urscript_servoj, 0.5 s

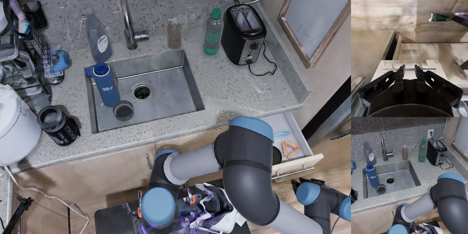R joints -299 -58 101 -116 -59 58, -36 -600 91, 57 -2 -82, 4 100 0, 30. Camera -204 -2 1251, 47 -14 -87, -28 -96 0
servoj([-5.2194, -1.0100, 1.7662, -2.0194, -1.0344, 1.0187])
rq_move(166)

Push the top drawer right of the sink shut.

servoj([-5.2054, -0.9767, 1.7839, -2.0748, -1.0300, 1.0339])
rq_move(167)
